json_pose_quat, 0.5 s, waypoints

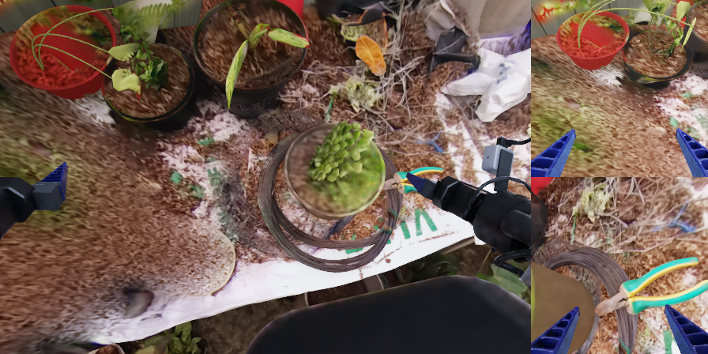R 335 -334 101, 73 13 -67, -28 -84 -47, 84. L 441 321 276, 78 -21 -59, -25 -97 2, 103. Camera 146 29 810, 35 -8 -93, -22 -98 0
{"right": {"position": [0.335, -0.334, 0.101], "rotation": [0.169, -0.883, 0.231, -0.371], "gripper": 0.084}, "left": {"position": [0.441, 0.321, 0.276], "rotation": [0.066, 0.884, -0.106, 0.450], "gripper": 0.103}}

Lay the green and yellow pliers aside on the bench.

{"right": {"position": [0.359, -0.332, 0.089], "rotation": [0.100, -0.870, 0.422, -0.235], "gripper": 0.076}}
